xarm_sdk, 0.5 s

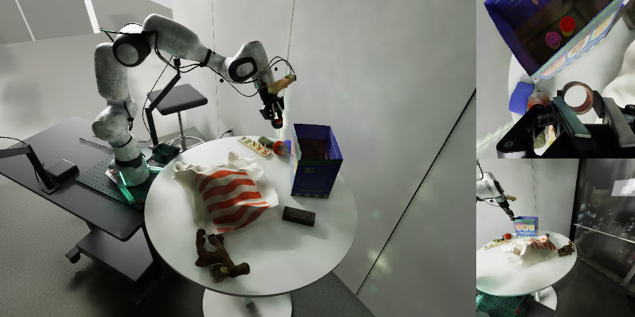R 578 376 258, 39 1 -92, -24 -96 -11, 45. Camera 941 -609 857, -39 68 -62, 87 50 0
arm.set_servo_cartesian([577.8, 376.1, 257.7, -173.2, -22.0, -16.8])
arm.set_gripper_position(438)

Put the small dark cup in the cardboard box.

arm.set_servo_cartesian([650.3, 380.2, 278.9, -173.1, -20.8, -13.0])
arm.set_gripper_position(57)
